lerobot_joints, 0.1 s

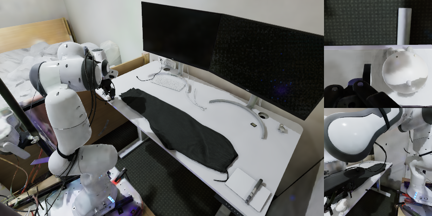R joints 51 10 0 -115 -1 127 53, 370 457 47, 0 0 -100, 1 100 0, 76. Camera -37 -471 773, 53 53 -66, 70 -71 0
{"j1.pos": 51.0, "j2.pos": 10.2, "j3.pos": -0.1, "j4.pos": -115.5, "j5.pos": -0.8, "j6.pos": 126.5, "j7.pos": 53.4, "grip.pos": 86}

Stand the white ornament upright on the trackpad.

{"j1.pos": 51.0, "j2.pos": 11.0, "j3.pos": -0.2, "j4.pos": -114.8, "j5.pos": -0.7, "j6.pos": 126.6, "j7.pos": 53.2, "grip.pos": 41}
